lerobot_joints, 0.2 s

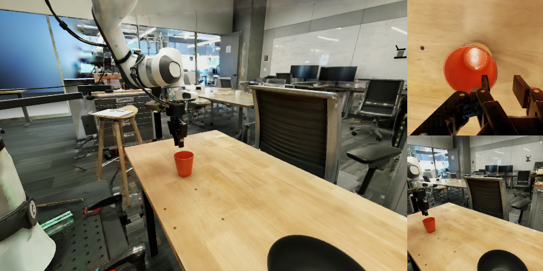R joints 11 13 17 -131 -16 139 39, 462 222 116, 0 -14 -99, -3 99 -14, 32. Camera 186 -418 395, 49 80 -33, 85 -52 0
{"j1.pos": 10.6, "j2.pos": 12.9, "j3.pos": 17.1, "j4.pos": -131.1, "j5.pos": -16.5, "j6.pos": 139.3, "j7.pos": 38.9, "grip.pos": 38}

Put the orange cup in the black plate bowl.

{"j1.pos": 11.1, "j2.pos": 13.3, "j3.pos": 16.8, "j4.pos": -130.9, "j5.pos": -17.3, "j6.pos": 139.3, "j7.pos": 40.7, "grip.pos": 38}
